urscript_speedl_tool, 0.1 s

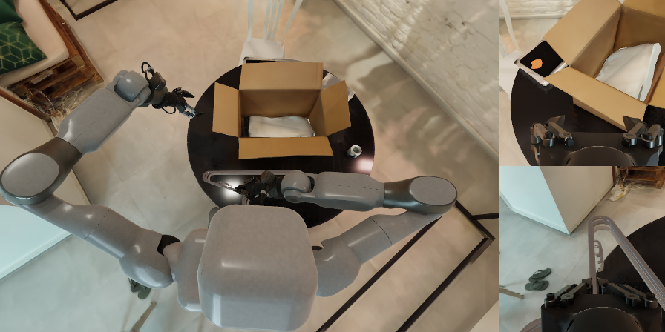R -62 982 202, -70 71 10, 31 18 93, 9. L -206 848 518, 53 79 31, 51 -1 -86, 89. Camera 1251, 0 95 30, 100 0 0

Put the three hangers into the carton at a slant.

speedl(in_tool([0.113, 0.005, -0.198, 0.00, 0.00, 0.00]), a=5) # right
rq_move(255) # right
speedl(in_tool([0.000, 0.000, 0.000, 0.00, 0.00, 0.00]), a=5) # left
rq_move(0) # left
